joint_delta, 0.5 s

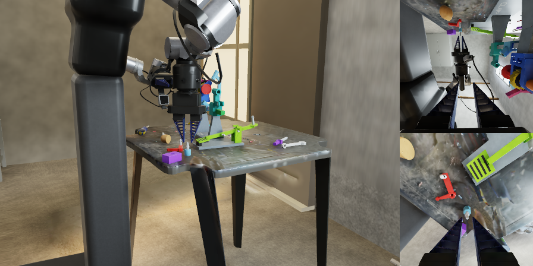R joints -48 -45 79 -120 -45 83 -56, 194 -132 53, 1 0 -100, 81 -59 0, 24. L joints -8 37 -3 -71 119 97 20, 244 150 200, -6 -99 -15, 100 -6 -1, 33. Camera -218 -1180 325, 39 90 -22, 92 -40 0

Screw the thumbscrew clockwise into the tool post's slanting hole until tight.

R506507507519509488493499 L500500500500500500500499
